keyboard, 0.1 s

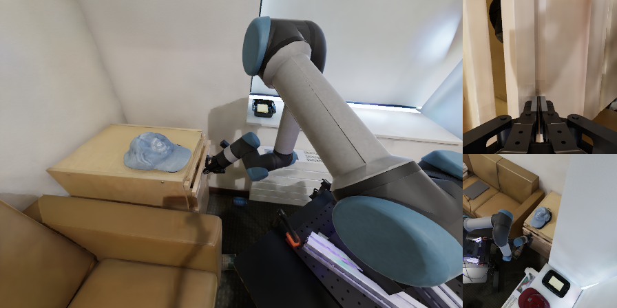R -93 575 555, -69 72 5, 72 70 -5, 1. Camera 500, 3 64 77, 100 -5 0

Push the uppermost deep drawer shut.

> a1 x1
